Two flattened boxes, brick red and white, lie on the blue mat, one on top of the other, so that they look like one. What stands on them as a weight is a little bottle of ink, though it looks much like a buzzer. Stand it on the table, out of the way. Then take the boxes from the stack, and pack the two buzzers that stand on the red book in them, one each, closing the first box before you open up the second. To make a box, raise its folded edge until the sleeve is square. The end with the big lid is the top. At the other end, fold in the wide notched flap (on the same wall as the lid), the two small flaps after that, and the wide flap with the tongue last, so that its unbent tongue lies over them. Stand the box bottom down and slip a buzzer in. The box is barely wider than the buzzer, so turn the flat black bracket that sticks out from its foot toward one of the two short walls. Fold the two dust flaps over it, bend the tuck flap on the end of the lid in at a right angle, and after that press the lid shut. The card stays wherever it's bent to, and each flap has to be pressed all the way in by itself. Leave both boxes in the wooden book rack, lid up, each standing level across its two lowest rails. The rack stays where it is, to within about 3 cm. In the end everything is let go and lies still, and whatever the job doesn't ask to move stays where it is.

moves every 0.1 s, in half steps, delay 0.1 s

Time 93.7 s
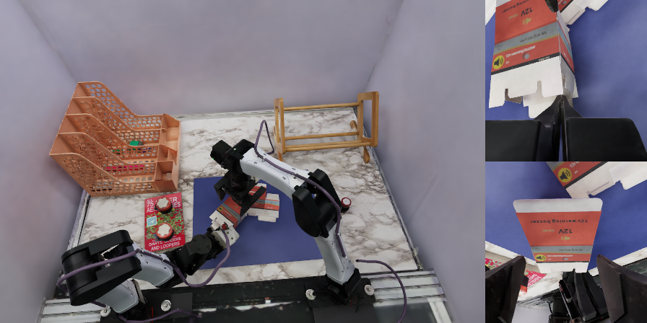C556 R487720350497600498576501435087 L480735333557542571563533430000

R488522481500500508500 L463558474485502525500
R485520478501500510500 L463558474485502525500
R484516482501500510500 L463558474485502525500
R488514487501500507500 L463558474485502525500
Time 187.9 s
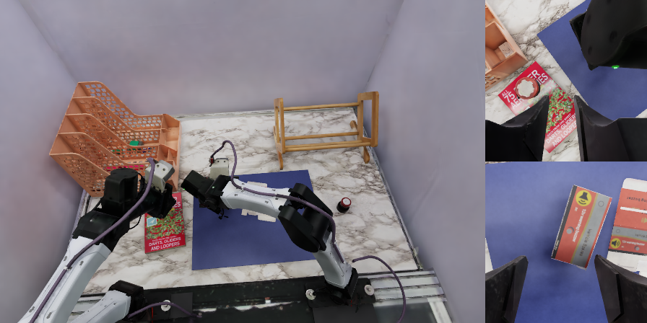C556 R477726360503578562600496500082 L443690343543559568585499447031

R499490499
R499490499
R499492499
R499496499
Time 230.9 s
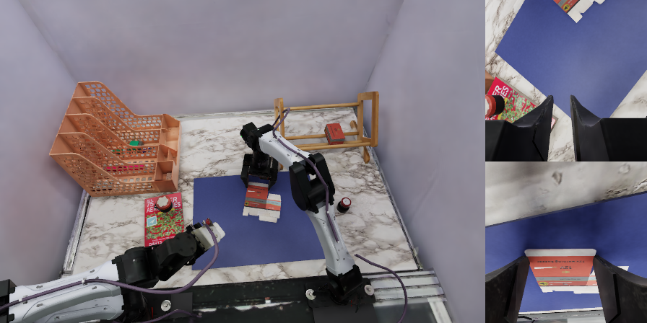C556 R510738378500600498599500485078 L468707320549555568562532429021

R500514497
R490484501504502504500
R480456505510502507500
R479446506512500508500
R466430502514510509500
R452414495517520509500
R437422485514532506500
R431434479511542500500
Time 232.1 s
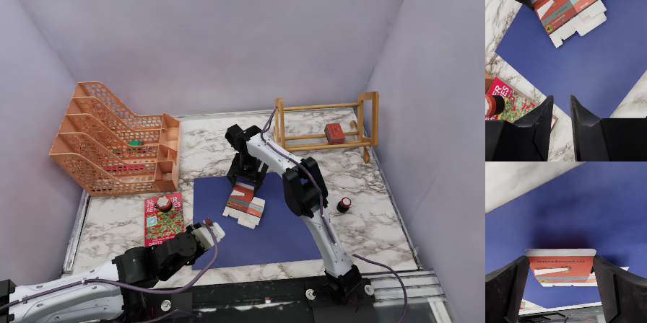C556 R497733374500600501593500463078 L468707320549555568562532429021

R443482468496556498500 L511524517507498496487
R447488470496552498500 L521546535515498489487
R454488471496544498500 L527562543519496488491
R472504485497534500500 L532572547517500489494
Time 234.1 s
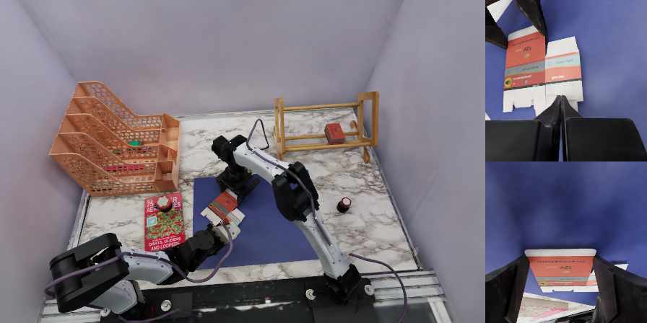C556 R486737367503600497574496433078 L480732335554543572565533432000

R500492503
R500492503
R500492503 L497504500
R500492503 L497504500
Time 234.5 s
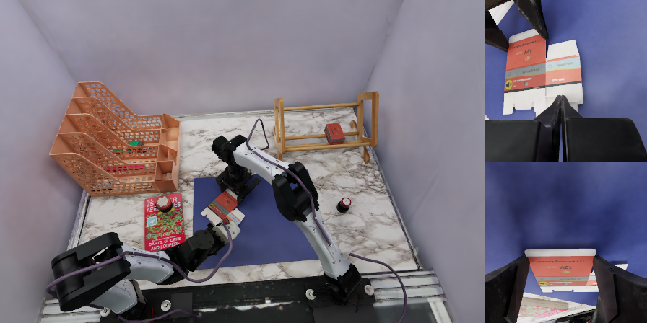C556 R486737367503600497574496433078 L481732335554542573566533432000

R500492503 L496504498
R499492501 L496506498
R499492501 L494506497
R499492501 L494506497
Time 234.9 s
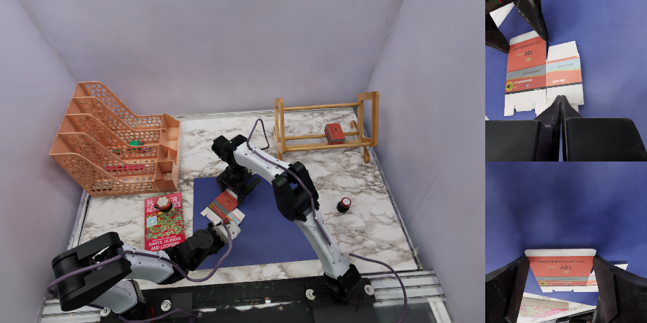C556 R486737367502600497574496433078 L481731335555541572565533432000

R499494501 L494506497
hold
hold
hold
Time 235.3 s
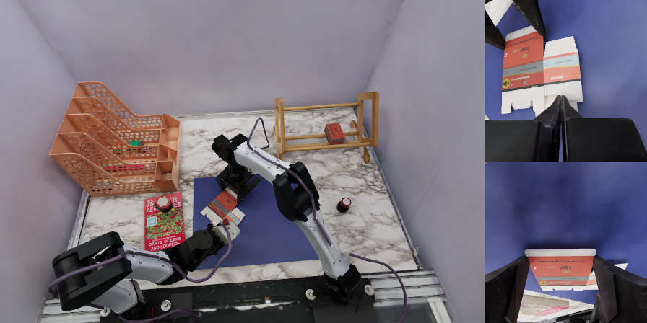C556 R486736368502600497574497433078 L480732335555542572564534431000

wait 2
L499508499500498503500
L496516498498498504500
L494522497498498507500
L494524497497498508500
L496514498
L496512498
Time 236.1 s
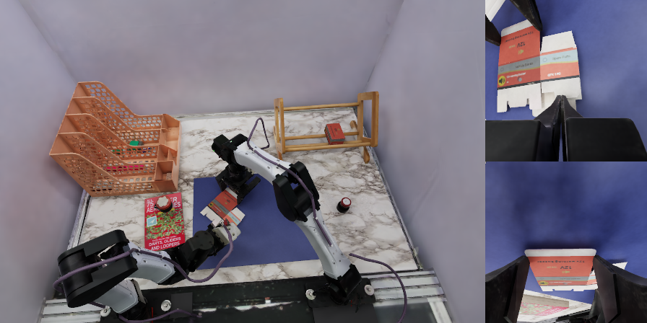C556 R486736368502600497574497433078 L480735335554544572564534431000

L489522491495500510500
L483530488492500512500
L479536484490500515500
L475540482489500518500
L474544481488500519500
L470550479486500521500
L467554476485500522500
L464558473484500523500
L463560472483500526500
L463560472483500526500
L463560472483500526500
L461560473483500526500
L461560473483500526500
L461560476483500526500
L463560474483500526500
L463558474483500526500
L464558473483500526500
R513482499 L461558473483500526500
R525462501 L463558474483500526500
R533456497 L461558476483500526500
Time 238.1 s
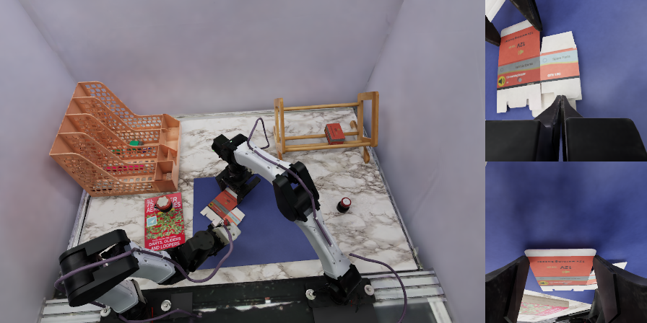C556 R486736368502600498574497433078 L480735335554544572564534431000

R538450494 L463558474483500526500
R539454489 L463558474485500525500
R537464487 L466556475484500523500
R535472484 L464554476485500522500
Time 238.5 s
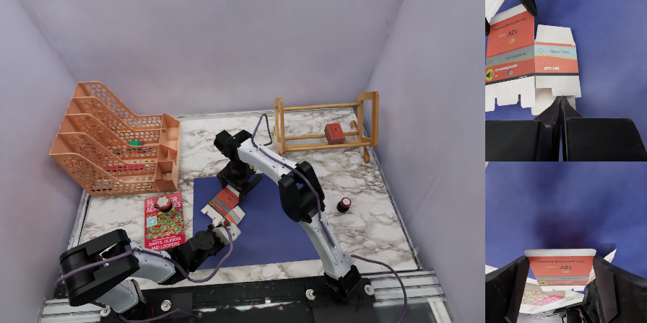C556 R487729367499600498575499434078 L480735335553544572564534431000

R535476484 L464552476484500523500
R535478484 L466552475484502523500
R537478484500504497500 L466554475484502523500
R537478484501504499500 L466554475484502523500
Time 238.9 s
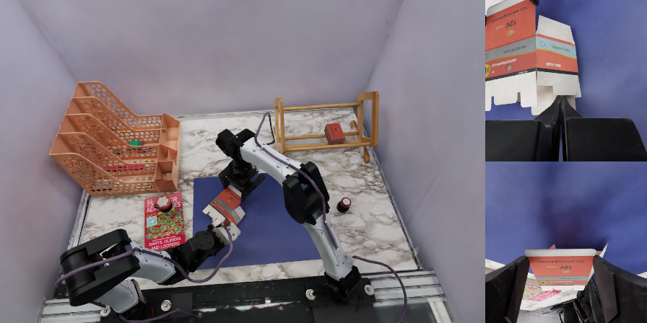C556 R489726365499600498575499434078 L480735335553544572564534432000

R539482483 L466552475484502523500
R532486490 L466552475484500523500
R527496491 L466552475484500523500
R526504493 L466552475484500523500
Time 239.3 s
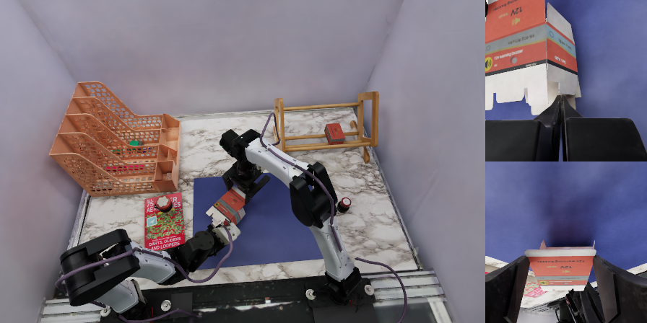C556 R493723362499600498575499434078 L480735335553544572564534432000

R526508490499502496500 L466552475484502523500
R523510487 L466552475484502523500
R522512485497500494500 L466552475484502523500
R522512482497500494500 L466552475484500523500
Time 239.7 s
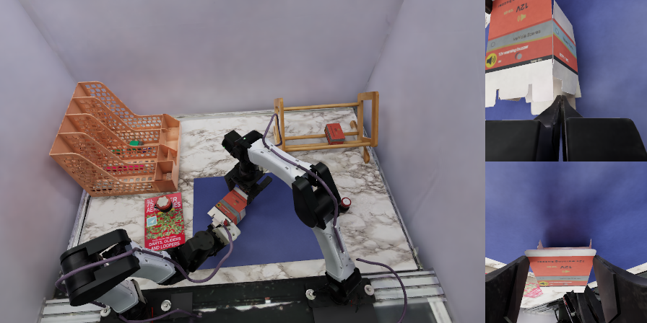C556 R495723361499600498574499433078 L480735335553544572564534432000

R518510487497500494500 L466552475484500523500
R516510488497500494500 L466552475484500523500
R513510488496500496500 L466552475484502523500
R513510488496500496500 L466552475484502523500
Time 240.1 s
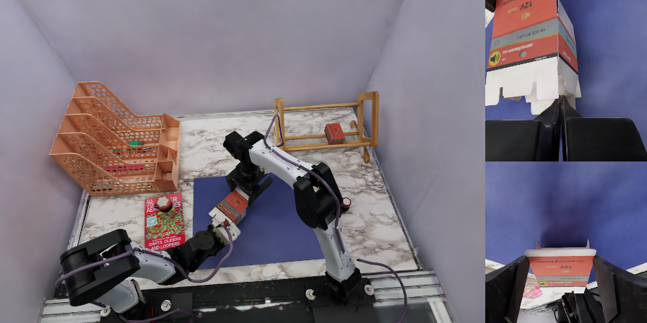C556 R495723360500600499574499433078 L480735335553544572564534432000

R513510488496500496500 L466552475484502523500
R510510490 L467552473484502523500
R506506492 L466552475484500523500
R505506493 L466552475485500522500
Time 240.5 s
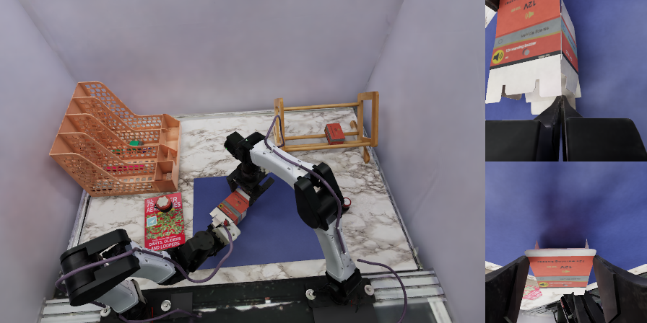C556 R496724360500600499574499433078 L480735335553544572564534432000

R505506493 L466552475485500522500
R505504493 L466552475484502523500
R503504492 L467552476484500523500
R502502493 L467552476484500523500
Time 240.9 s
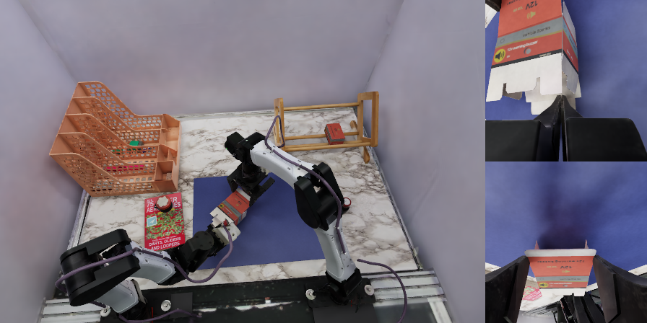C556 R497724360500600499574499433078 L480735335554544572564534432000

R502502493 L468552475484502523500
R502502493 L467552476484500523500
R502502493 L467552476484500523500
R503502494 L467552476484502523500
R503502494 L467552476484500523500
R503502494 L467552476484502523500
R503502494 L467552473484502523500
R503502494 L467552476484502523500
R503502494 L468552475484502523500
R502500496 L467552476484500523500
R502502496 L466552475484500523500
L466552475484500523500
L468554475484502523500
R503500497499500499514 L467554476484502523500
R503500497499500499510 L467552476484502523500
R501500499500500500509 L468552475484502523500
R494500508 L467552476484500523500
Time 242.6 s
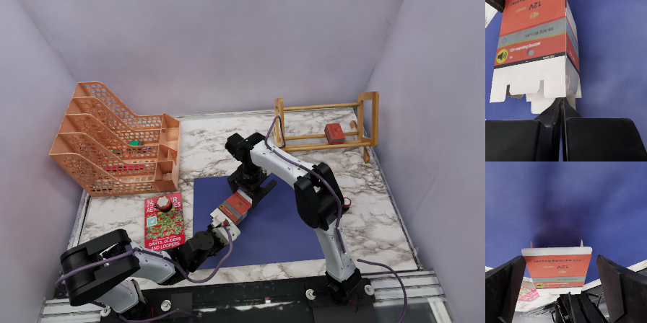C556 R498724358503600496574495433087 L480735335554544572564534432000

R490500512506500503500 L467552476484500523500
R488498514507500505500 L467552476484500523500
R487498518506500503500 L468552475484502523500
R485498522506500503500 L468552475484502523500
R488484519506500503500 L468552475484502523500
R489470518506500503500 L468552475484502523500
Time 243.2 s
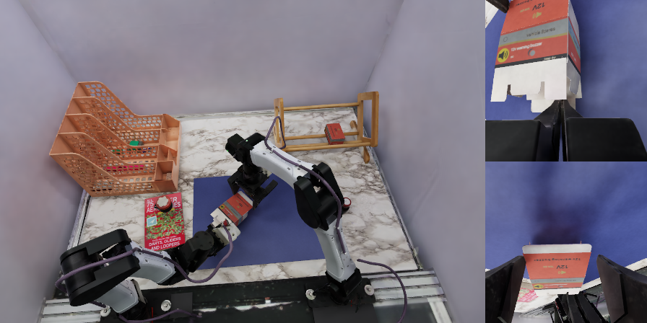C556 R498725358503600495574494433088 L480735335553544572564534432000

R487462515506500503500 L467552476484502523500
R481458509506500503500 L467552476484500523500
R468474489504500504500 L467552476484500523500
R457488474504502504500 L467552476484500523500
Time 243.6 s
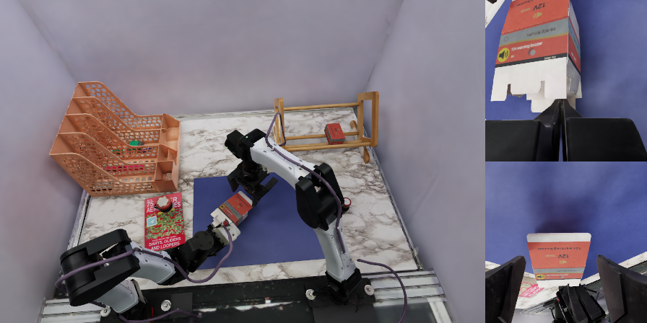C556 R498720358503600496574495433088 L480735335553544572564534432000

R455498469 L468552475484502523500
R453502467504502510500 L468552475484502523500
R458500479505504514500 L468552475484502523500
R459494489506506519500 L468552475484502523500
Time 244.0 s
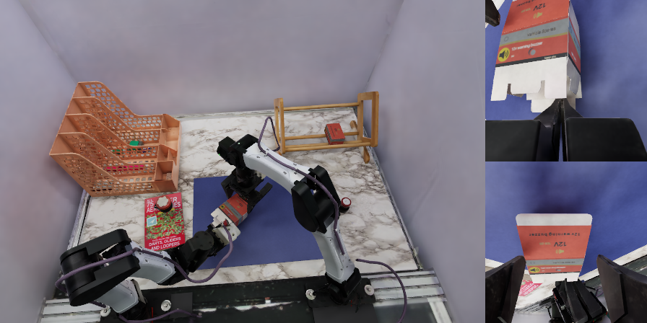C556 R494722352504600493575492434088 L480735335553544572564534432000

R458484498511504520500 L468552475484502523500
R456480500512504522500 L468552475484502523500
R462480503512502519500 L467552476484500523500
R465486503513502518500 L467552476484500523500
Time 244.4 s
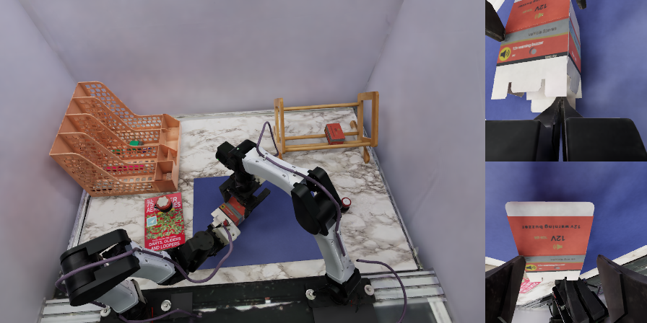C556 R491723349500600492574495433088 L480735335553544572564534432000

R467488506513502518500 L467552476484500523500
R467492503515502519500 L468552475484502523500
R467492503513500518500 L468552475484502523500
R469490504512500516500 L468552475484502523500
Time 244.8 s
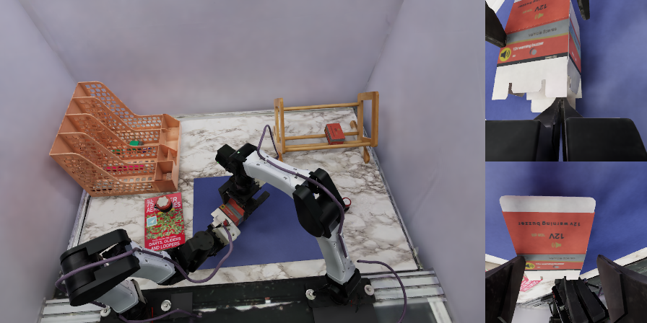C556 R490724348498600494574498432088 L480735335553544572564534432000

R470488509511500512500 L468552475484502523500
R473488509510500510500 L467552476484502523500
R477488508510500510500 L467552476484500523500
R478488509510500510500 L467552476484500523500
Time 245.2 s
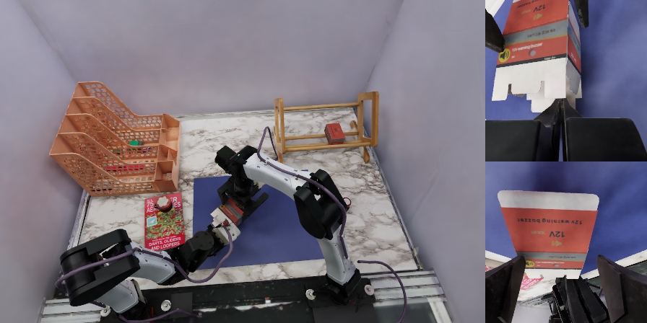C556 R489724347496600496574500433088 L480735335553544572564535432000

R481488509508502509500 L467552476484500523500
R487488509505502506500 L468552475484502523500
R493490507 L468552475484502523500
R496492504 L468552475484502523500
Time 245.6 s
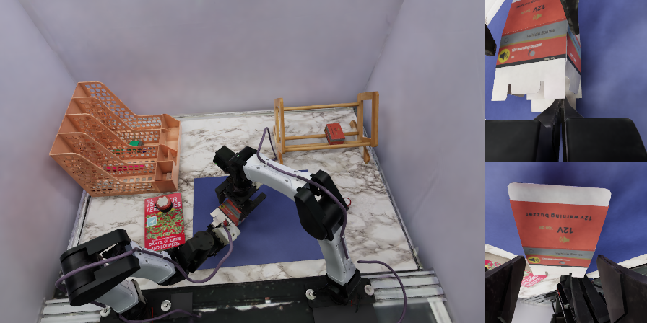C556 R487724348493600498574504432088 L480735335553544572564535432000

R497494503 L468552475484502523500
R497494503 L467552476484502523500
R499494501 L468552475484502523500
R499494501 L467552476484500523500
R499496501 L467552476484500523500
R499496501 L467552476484500523500
R499496501 L468552475484502523500
R499496501 L468552475484502523500
R499496501 L468552475484502523500
L468552475484502523500
L468552475484502523500
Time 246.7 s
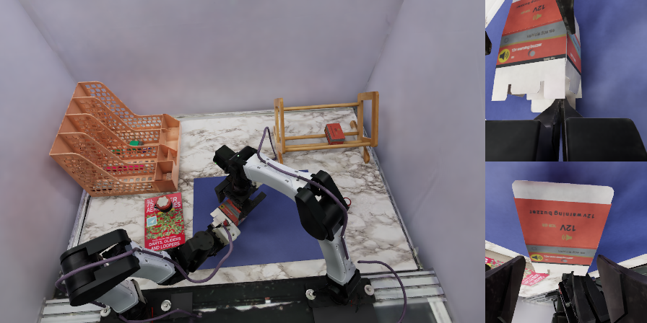C556 R486723348492600499573506432088 L480735335553544572564535432000

L468552475484502523500
L467552476484500523500
L467552476484500523500
R503524497496498496500 L467552476484500523500
R504546496490498493500 L468552475484502523500
R510560502486498494500 L468552475484502523500
R515576505479498495500 L468552475484502523500
R515572505480498496500 L468552475484502523500
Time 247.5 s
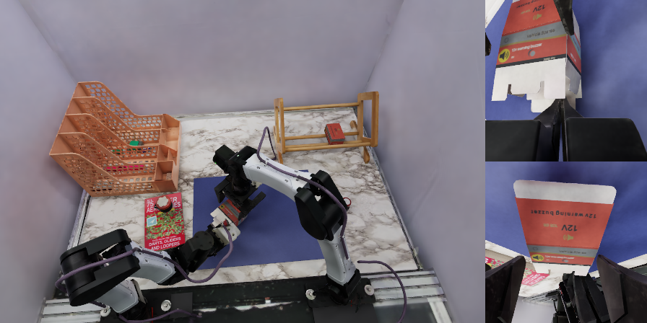C556 R486724348492600498574505432088 L480735335553544572564535432000

R514560506486498497500 L468552475484502523500
R512542508492500497482 L481526485491500514500
R511536503493500495482 L494500497498500504500
R513536502493500495486 L504482504501500499500
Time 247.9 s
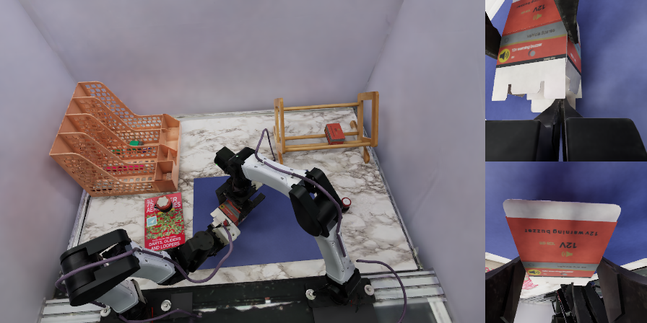C556 R486728348492599494574502433083 L480735335553544572564535432000

R513536502493500495488 L487478482501500499500
R511534503493500495488 L470468462
R508510503495500494488 L484444480503498494500
R505486506497500494490 L510420510506498489500
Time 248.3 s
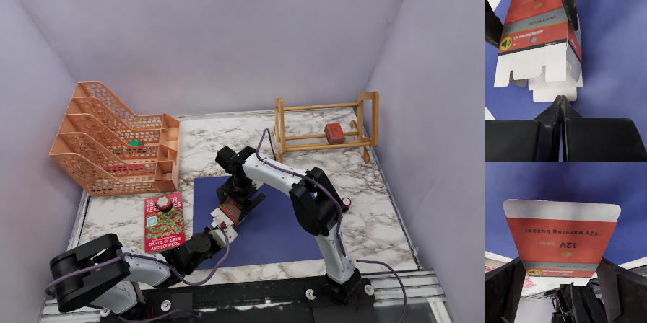C556 R486728348490599492574502433083 L476734332553545572563535431000

R507464513504500502490 L524416535501494483514
R511442517512502513490 L528418539494494479507
R516434520516502523490 L522412542487490468513
R515426522521504535490 L518410538482490460505
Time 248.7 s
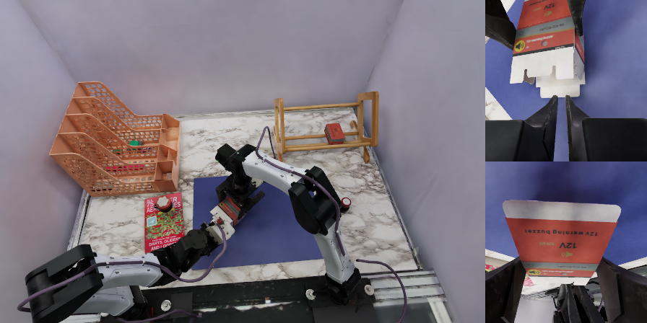C556 R487727350489599492574503433083 L475728334553545572565532432009

R510424523525504542490 L516410537479488454516
R502430523525502545490 L514410533478490452510
R493438522527502546490 L517408530478490452516
R491444522527502546490 L519402529479490451510
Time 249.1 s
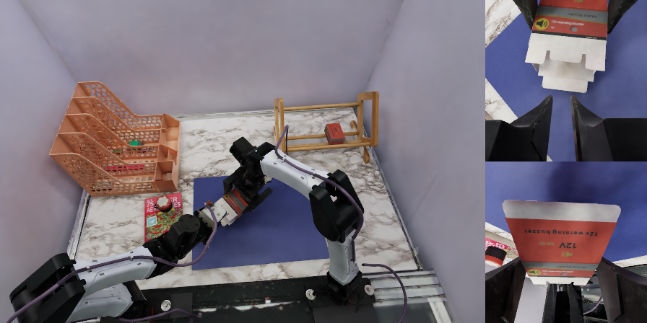C556 R490719353474596501570520431083 L473722339553546572575515435024

R489444521527502546490 L520398528481488450517
R488440525528502548490 L519398529482488448511
R485436528528504551490 L519398526482488448517
R486438526528504551490 L517396525482486448510
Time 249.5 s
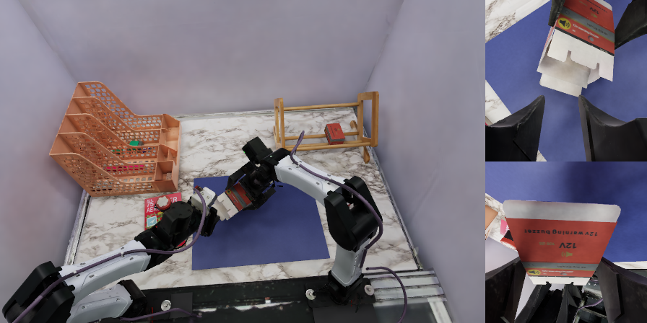C556 R491715355457590510563537432083 L473715342555546570581494441043

R485438525526504552490 L519392523484486447516
R484438521528504551490 L518390522488486449510
R482442519522504542490 L518402519495490456507
R482444516523504539490 L518408516496492460511
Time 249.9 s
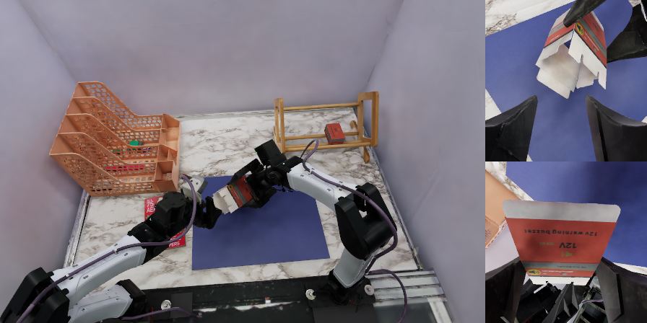C556 R491712357442579518553554434083 L473709344556544570583473451060

R482444516521502538490 L516412515499492463510
R487450512521502535490 L516408518501492463508
R491452511519502532490 L515406519504492466500
R488456511520502531490 L515416516503492468510
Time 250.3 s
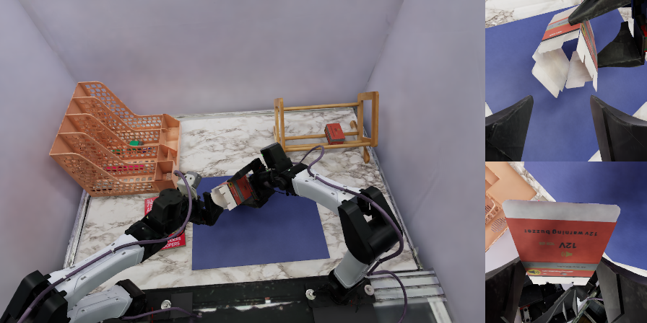C556 R490711359433571523545563436083 L473707345557543570582461457070

R488462508520500531490 L514428515500492467509
R488468508521500532490 L512438513497490470507
R490468507520498528490 L511440515500492473500
R490462510518500522490 L512442513504494477500
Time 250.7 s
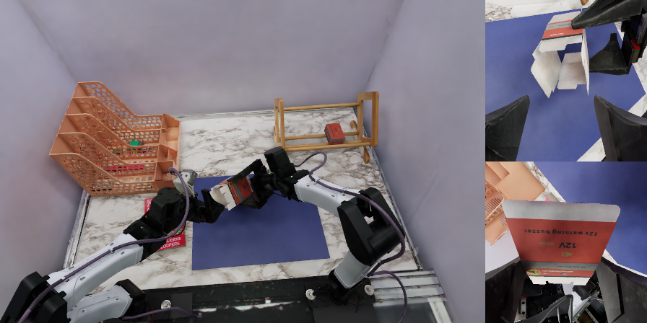C556 R490711359428564527539569439083 L473706345557543570580452464079

R490458510515500519490 L511442515508496482500
R493460507511500515490 L511442515510498485500
R494466503508500512490 L511442515512500486500
R497472500507500510490 L509444513512500486500
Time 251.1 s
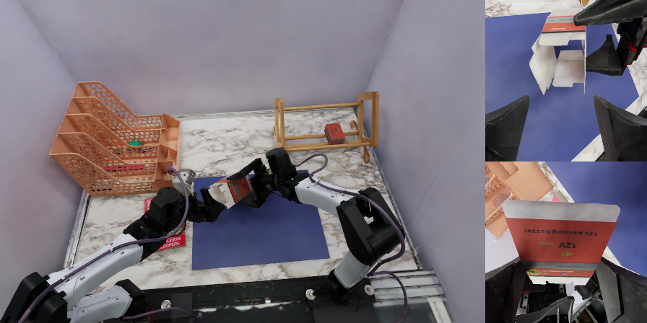C556 R489710360425559529535573442083 L473706345557543570579449467080

R497474500508500509490 L509444513512500489500
R500478500507500507490 L509448513512500489500
R500486500 L508458509510500493500
R500494500 L504480504506500495500
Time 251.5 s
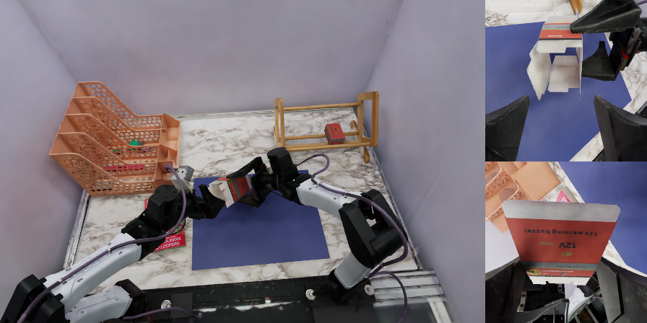C556 R489707360422555531532576444083 L474700346559538572577447465080

R500504500
R501506499
R501506499 L500506500
R501506499 L499508499
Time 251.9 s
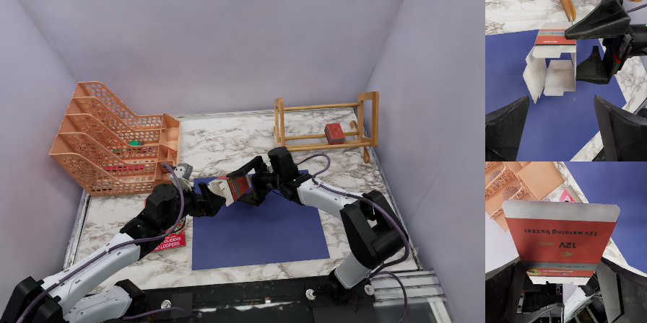C556 R489706360422554531531577445083 L475698347559535573576446464080

R501506499 L499508499
R501506499 L499508499
R500506500 L499510499
R500506500 L499510499
R500504500 L499510499
R500504500 L499510499
R500504500 L499510499
R500504500 L499510499
R500504500 L499508499
R500504500 L499510499
R500504500 L499508499
R500504500 L499508499
L499508499
L499506499
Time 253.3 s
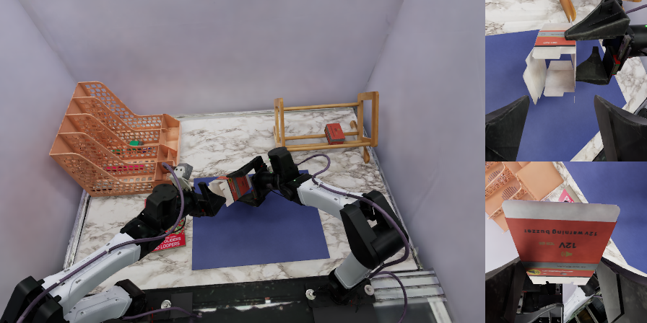C556 R489706360422554531531577444083 L475698347559535573576446464080

hold
hold
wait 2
L509512519499500499500
L520526536497502497500
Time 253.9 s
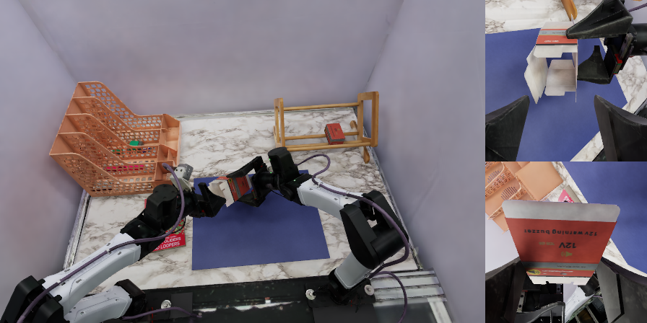C556 R489706360422555531532577444083 L475699347559535572576446464080

L526534549496502496500
L531524551500502492500
L517506539505504490483
L502498531509504492483
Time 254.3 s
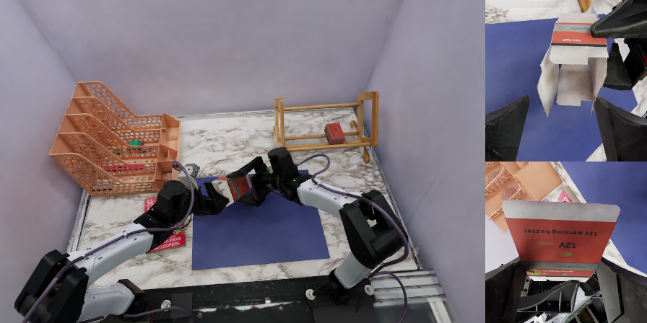C556 R489707360422555531532576444083 L477709352559541569577445468078

L499490534512502495478
R499496499 L500490541513500496489
R499496499 L511496541511500498489
R499496499 L518494543510500499500
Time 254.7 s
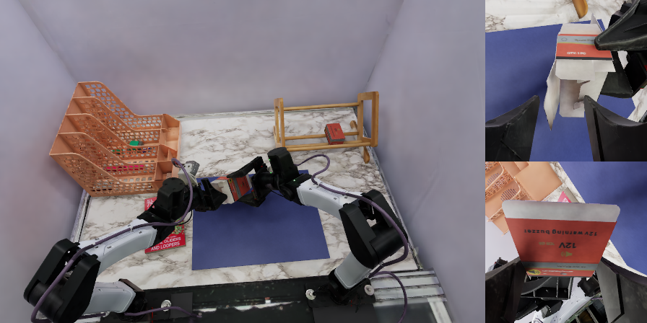C556 R489707360423555531532576444083 L477711356561538569574442466054

R499496499 L518484535510500499500
R496494496 L516470529513500499500
R493492493 L513464523513500499500
R493492493 L512464522513500499500
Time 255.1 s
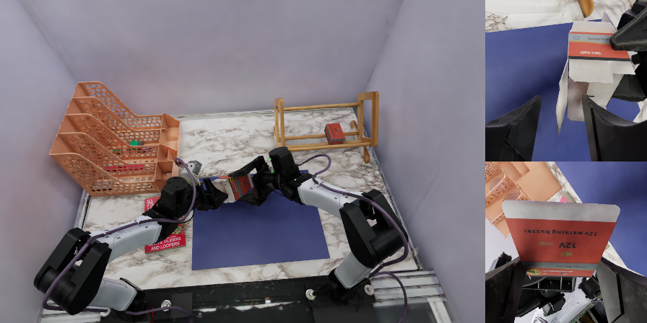C556 R490707362424556533531576443083 L478714358561539569574442467051

R493492493 L490468501511500500500
R493492493 L467470482508502503500
R495492494 L455474469507502505500
R496494496 L439468466506500503500
R501498504 L439474464
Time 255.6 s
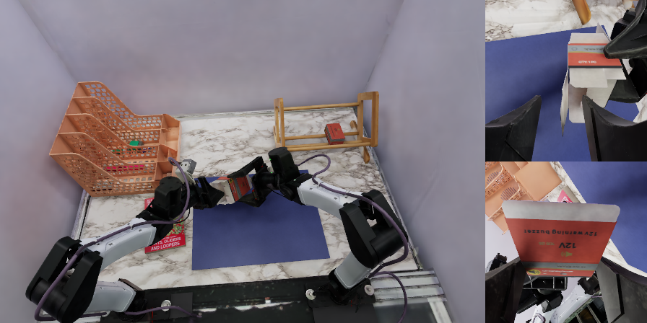C556 R489707360422555530532576443083 L474709357560535572575443465050

R504498510 L451468494494504505500
R504500510 L464460520493506507500
R504500510 L486464538491508505500
R502500509 L504462548494508503500
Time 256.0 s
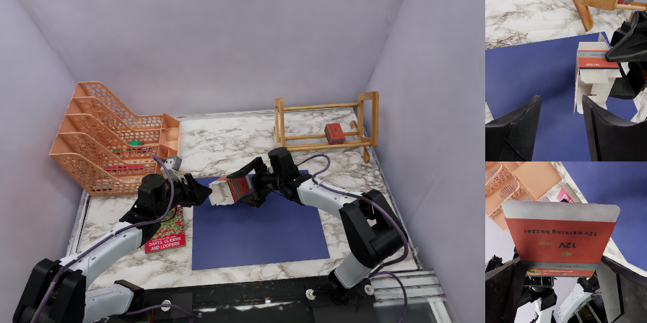C556 R489707360421554529532576443083 L465703359558535573575444466050

R504500507 L530484541496508501500
R504500507 L545502534499506501500
R501500504 L541524503497504500500
R501498501 L532532479499502499500
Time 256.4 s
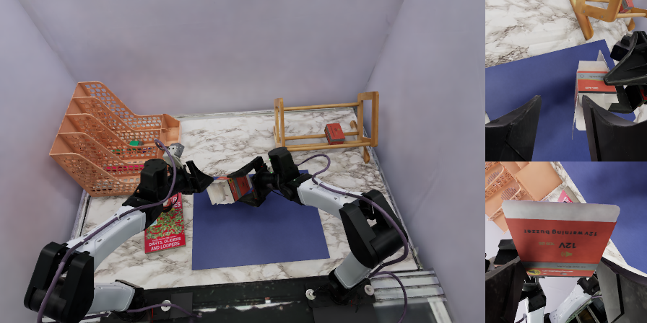C556 R489707360422555531531576444083 L468702366559537571575443467050

L527532473499500499500
L522548471
L529532490
L531518510503498497500
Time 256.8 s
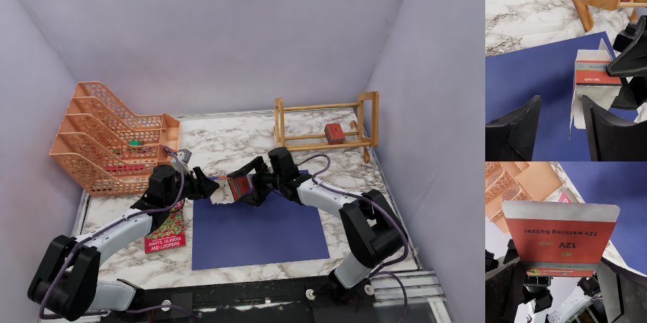C556 R489707361423555532531576444083 L472707363561538570575443466050

L524506514
R499496496 L518496511
R495494491498494504490 L513494505
R495494488498494504490 L513492502
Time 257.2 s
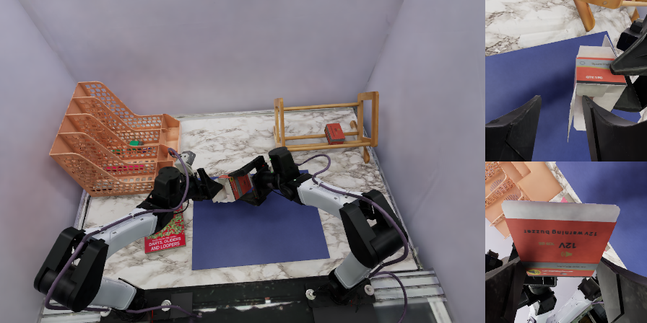C556 R490707362425556534531576443083 L474709364560537570575443466050

R493494490498494504490 L495494477500500500500
R495494488498494504490 L479494451
R493494490498494504490 L469496434
R497496494 L472504417
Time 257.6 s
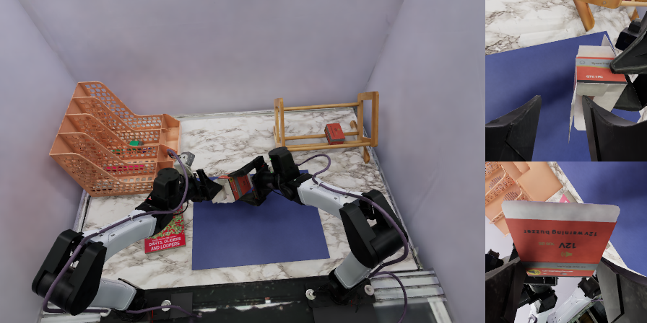C556 R489707361423555532531576444083 L473709362560536571575443466050

R501502504 L485516416501500499500
R505506509502506496490 L500550421496500501500
R504508510500506494490 L511574427493500504500
R504508510500506494490 L512566451494498503500
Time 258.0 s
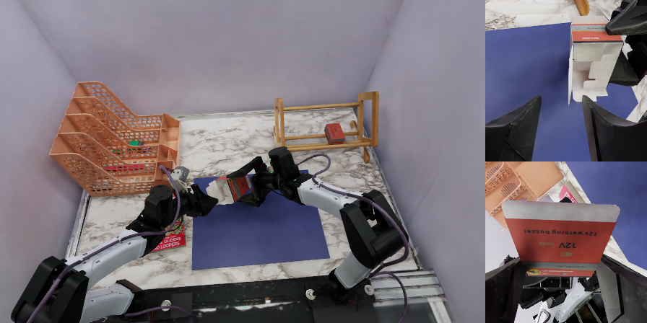C556 R489706360421553529531577444083 L471711350561536570574443464050

R505508509500506494490 L515560467
R504506507 L521562475
R503504506 L534540504503494497500
R503504503 L544510536509494495500
